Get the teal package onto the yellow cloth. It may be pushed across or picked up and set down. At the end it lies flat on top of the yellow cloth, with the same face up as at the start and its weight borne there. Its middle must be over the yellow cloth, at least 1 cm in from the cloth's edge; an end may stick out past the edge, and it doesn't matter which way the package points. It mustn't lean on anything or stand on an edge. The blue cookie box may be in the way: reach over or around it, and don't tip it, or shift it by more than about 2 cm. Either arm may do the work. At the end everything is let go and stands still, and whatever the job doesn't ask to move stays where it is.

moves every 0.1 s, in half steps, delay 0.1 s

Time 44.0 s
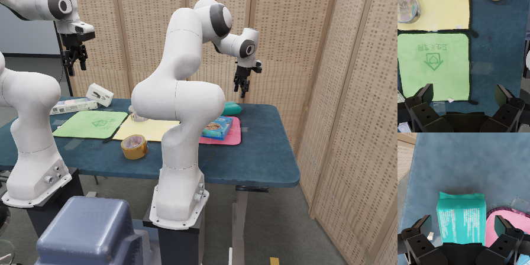C530 R557635588489599501527504404085e504535490 L376585522499600499487498401085e360498406

R511500525510494501500
R511500525510494501500
R507502523508496501500
R503502522506498500500
R500502519506498500500
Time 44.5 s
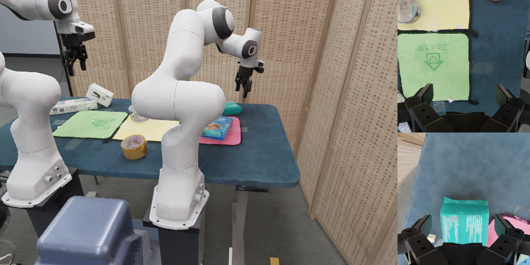C530 R559635590488599503529506405085e506536490 L376585522499600499487498401085e360498406

R497500516
R496500513
R496498513
R498498512
R499500508
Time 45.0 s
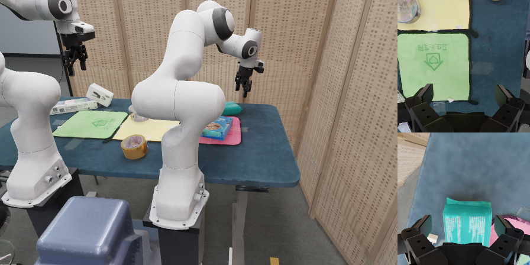C530 R559635591488599505530508405085e506537491 L376585522499600499487498401085e360498406

R499502504
hold
hold
hold
hold
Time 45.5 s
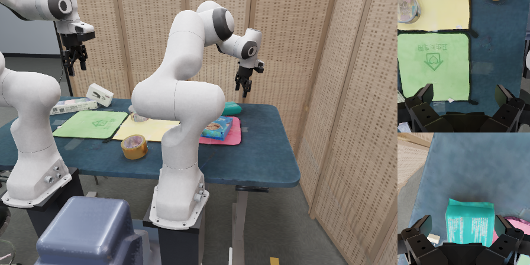C530 R559636592488599506530509405085e506538491 L376585522499600499487498401085e360498406

hold
R520520505505500497470
R541540510510500495470
R542540508508500494473
R537562502506500496473
R527574503505500497482
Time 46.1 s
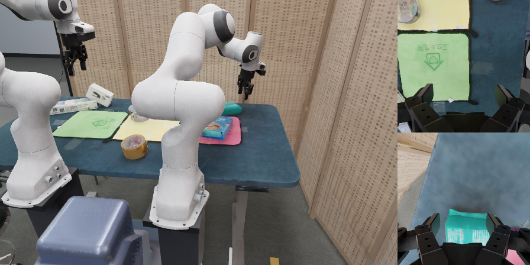C530 R564641593491599510530512405055e507540492 L376585522499600499487498401085e360498406

R515564505504500499491
R507568504
R501568504
R491550501497500503500
R482532498494500504500
